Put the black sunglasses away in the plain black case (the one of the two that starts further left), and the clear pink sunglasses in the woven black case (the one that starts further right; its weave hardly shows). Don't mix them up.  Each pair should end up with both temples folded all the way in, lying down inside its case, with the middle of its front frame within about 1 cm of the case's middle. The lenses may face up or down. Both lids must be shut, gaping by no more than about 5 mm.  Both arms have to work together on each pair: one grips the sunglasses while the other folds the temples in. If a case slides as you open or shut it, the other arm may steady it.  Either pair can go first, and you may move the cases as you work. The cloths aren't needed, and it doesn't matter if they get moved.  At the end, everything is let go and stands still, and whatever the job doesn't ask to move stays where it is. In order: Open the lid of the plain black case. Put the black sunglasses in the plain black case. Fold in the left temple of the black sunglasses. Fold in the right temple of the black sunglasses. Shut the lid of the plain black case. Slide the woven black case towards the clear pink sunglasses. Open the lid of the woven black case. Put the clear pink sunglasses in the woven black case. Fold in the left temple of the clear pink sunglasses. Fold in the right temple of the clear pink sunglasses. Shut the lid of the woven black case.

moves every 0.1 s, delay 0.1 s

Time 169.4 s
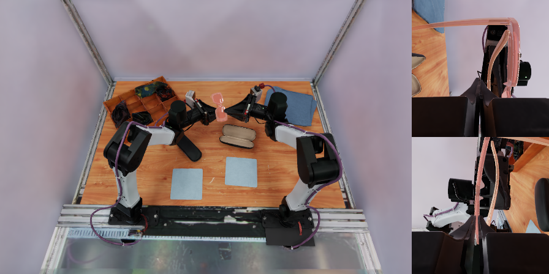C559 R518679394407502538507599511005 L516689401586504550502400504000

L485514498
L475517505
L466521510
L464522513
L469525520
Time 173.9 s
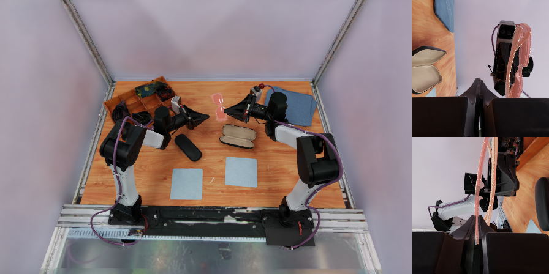C559 R518679394407502537507599511005 L500697401587502550501400503000

L496507496
L496507497
L496506498
L498504499
L499504499
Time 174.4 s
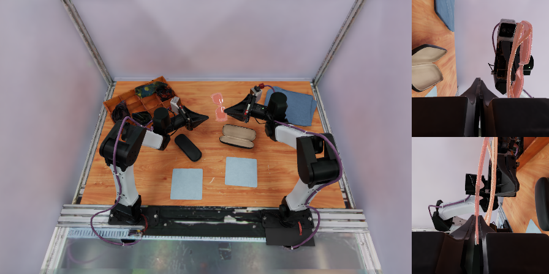C559 R518679394407502537507599511005 L498698400587502550501400503000

L500504499
L500504500
L500503500
L500503501
L500503501
L500503501
L500503501
L500503501
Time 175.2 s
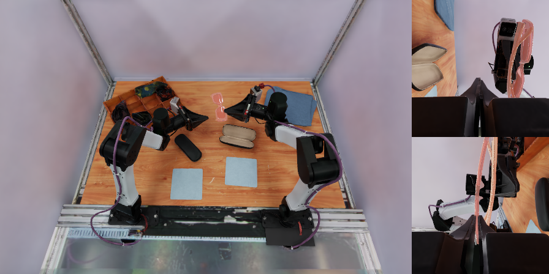C559 R518679394407502537507599511005 L498698400587502549501400503000

hold
hold
hold
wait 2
R501502499505499495497 L488499492500500500540
R503503497510497490497 L475498484500500500540
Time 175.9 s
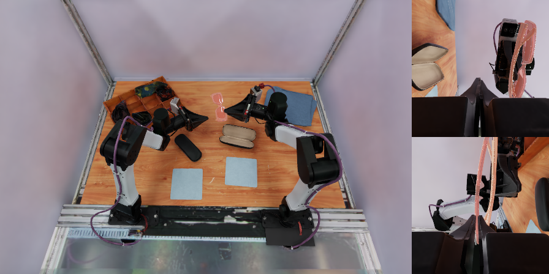C559 R518679394407502537507599512005 L498699400587503549501400504007

R503503496510497488497 L473498482500500500540
R505499495512496486497 L469487478503500498540
R506493494516495485497 L470477476507502497540
R506491494515495487497 L474478476507502498532
R507493493515495486497 L472480476507502498510
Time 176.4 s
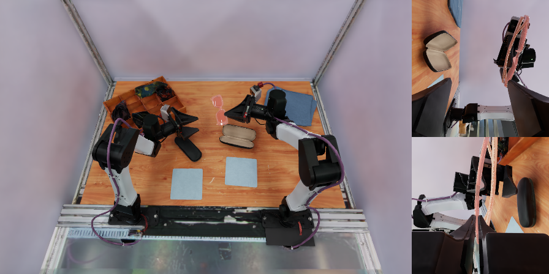C559 R519682393407512535522594526005 L485702393585506552501400509084

R508497492514494485497 L471483474506503499505
R507497492512495487497 L475486476505503499500
R508496492514494485497 L485487483505503499500
R509496491516494483497 L497488489505503499500
R510497491519494481497 L503490492505503499500
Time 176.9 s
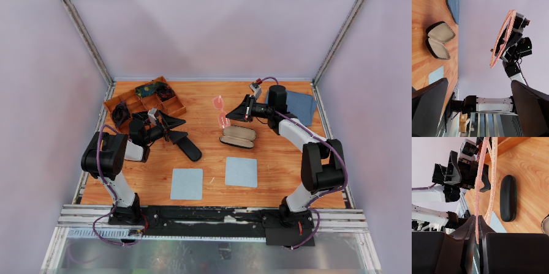C559 R520683391408523532535584541005 L476699388586503552500400507088

R510497490520494480497 L502492494503502500500
R510500489520494479497 L502492495503502500500
R510501490520494478497 L502493495503502500500
R510503490520494478497 L502494496
R508503488520493478497 L502496497
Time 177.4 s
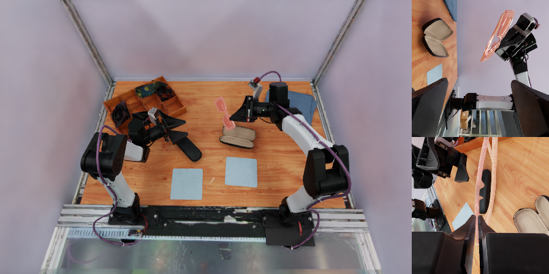C559 R524685390413536533549562561005 L476698387586502550499400505088

R508503488520493478497 L502498498
R509502490520493478497
R509500491520493478497
R510500492521493478497
R510500492521493478497
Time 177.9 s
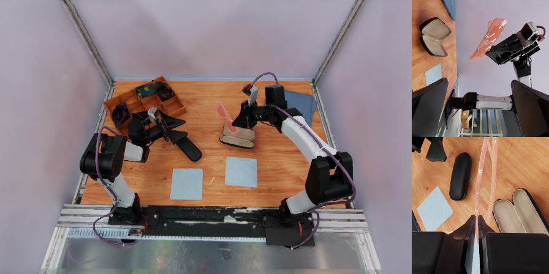C559 R526689386421550536556533576005 L476697387587502550499400504088

R510500492521494478497
R511503491520494478497
R512508490518495478497
R513513489517495477497
R514514490517495477497
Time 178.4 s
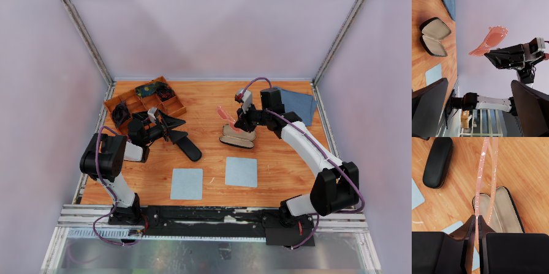C559 R527689383431558544553498585005 L476697387587502550499400504088

R513513490518495477497
R514511492518495478497
R513510494519495478497
R513508497521495479497
R512507499522495479497
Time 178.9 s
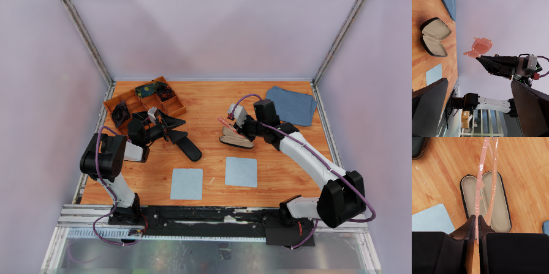C559 R530697378445566551539466586005 L476697387587502550500400504088

R511506500522496479497
R511504501523496479497
R511503502523496480497
R512504502523496480497
R511503503524496480497
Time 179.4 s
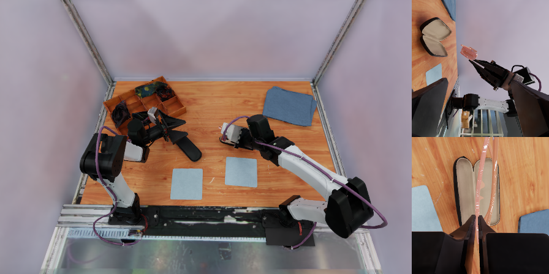C559 R533703374456565561519440578005 L476697387587502550500400504088

R509503503521497484497
R507501504517498488497
R506497505514500492497
R503495506512501495497
R502496503510500496497
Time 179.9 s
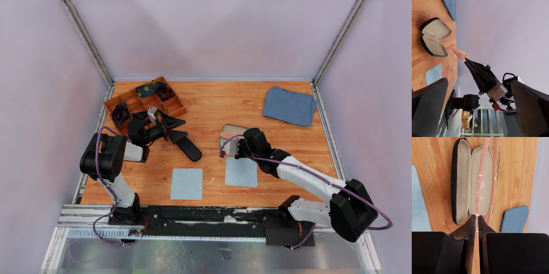C559 R535707373462562569506428569005 L476697387587501550500400504088

R502499502509500496497
R503500501508500496497
R502498502507501497497
R501494502506501499497
R500492503505501500497
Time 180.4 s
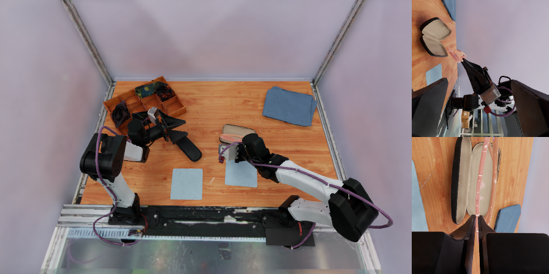C559 R535709373464560572500423564005 L476697387587501550500400504088

R500493503503501501497
R501495502
R501495501
R501496501
R501496501
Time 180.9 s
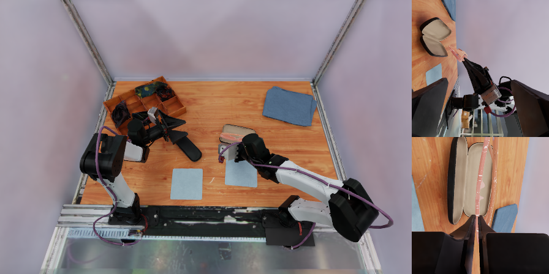C559 R535708373464558573501422562005 L476697387587501550500400504088

hold
hold
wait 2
R503512507
R506524514501499501497
R506536514
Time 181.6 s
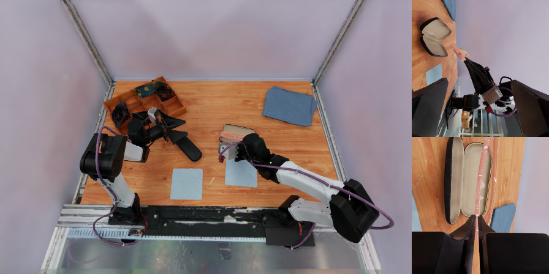C559 R536709375464556574502421561005 L476697387587501550500400504088

R504540512
R496527508501496503497
R491514504503496504497
R490508501504497505497
R492508498503497504497
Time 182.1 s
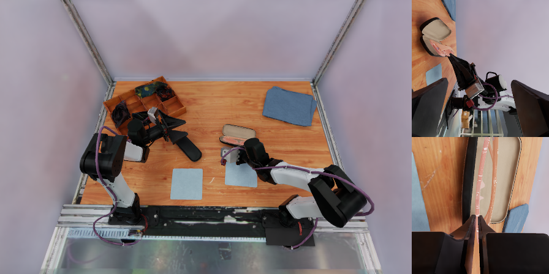C559 R538722376465558574502421562005 L476697387587501550500400504088

R493511496501498502497
R494511496
R493508497
R496509500
R498509503
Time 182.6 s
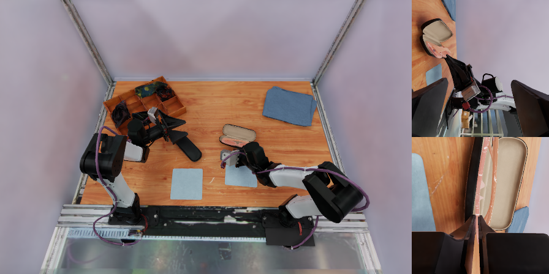C559 R537725375463556574501420561005 L476697387587501550500400504088

R500510505
R500510505
R500508503
R500506502
R500505500
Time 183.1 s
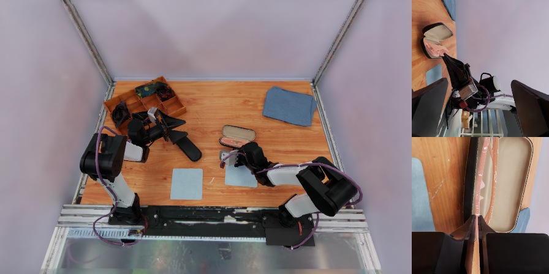C559 R537726377463555575502420560005 L476697387587501550500400504088

R500505500
R500506499
R500506499
R500506499
R501506498
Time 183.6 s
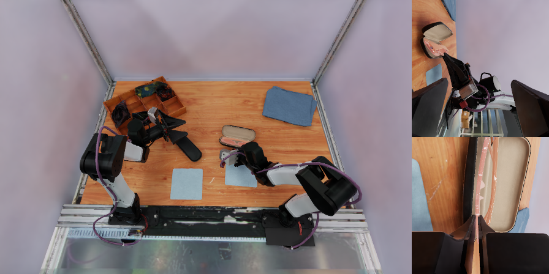C559 R537726377463555575502420559005 L476697387587501550500400504088

R501506498
R501505497
R501505497
R501504497
R502503498
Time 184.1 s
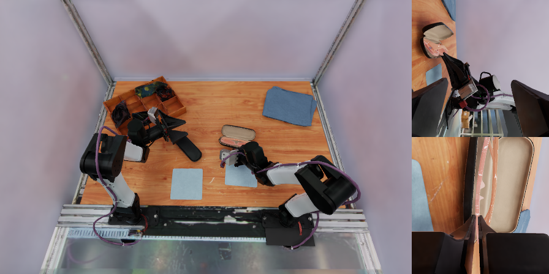C559 R536727377462555574502420560005 L476697387587501550500400504088

R502502499
R502502499
R502501499
R501501499
R501501499
R501501499
R501501499
R501501499
R501501499
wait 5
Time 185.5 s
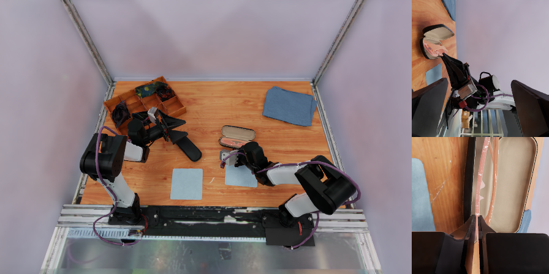C559 R536727377462556574502421561005 L476697387587501550500400504088

hold
hold
R500501500500500500514
R500501500500500500507
R500501500500500500505
R498496503
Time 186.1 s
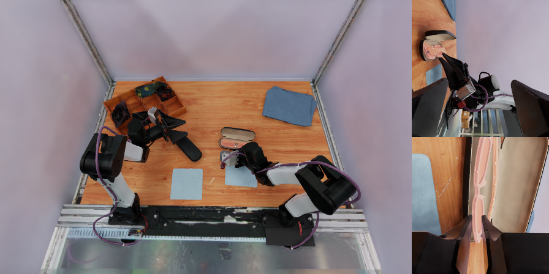C559 R537729376463559572500422563011 L476697387587501550500400504088

R497494504503500502500
R497494504503500502500
R497494504503500502500
R497494504503500502500
R497495503502500502500
R497492497
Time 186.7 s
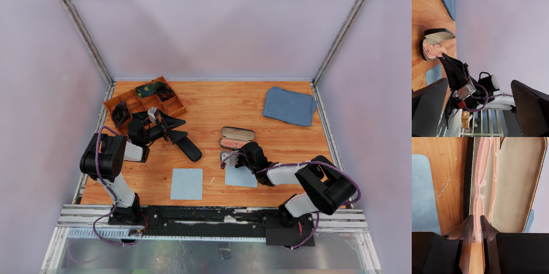C559 R537728376463557573501422562011 L476697387587501550500400504088

R497489491
R496484486
R497482483
R499473489492502500500
R503467496484504499500
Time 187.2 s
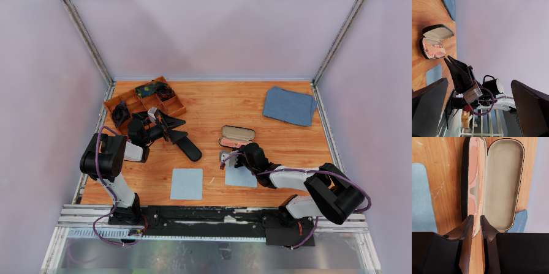C559 R535722373460554574503420560011 L476697387587501550500400504088

R503467504477506500500
R502472506473506501500
R505491499468505500500
R506505492464504499500
R505505490464503500500
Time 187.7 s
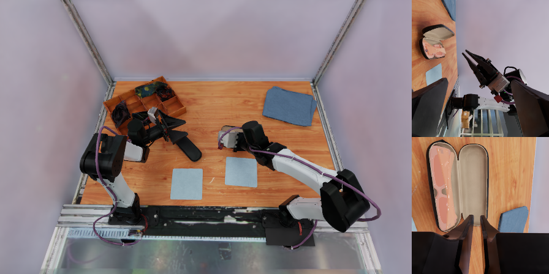C559 R534707381464568563512436576011 L476697387587501550500400504088

R502498490465503502500
R501492491466504503500
R500490491467504504500
R500491489466504504500
R501490487466504504500
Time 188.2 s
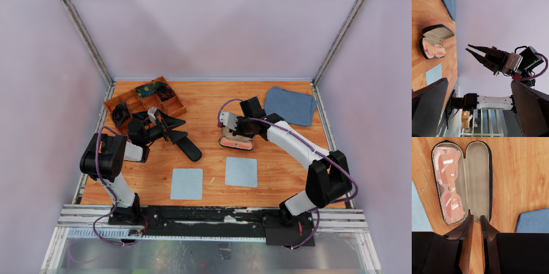C559 R534703387464584541520464591011 L476697387587501550500400504088

R501494483473502502500
R502497479481500501500
R502500475486499500500
R501499479490498500500
R500497485493499501500
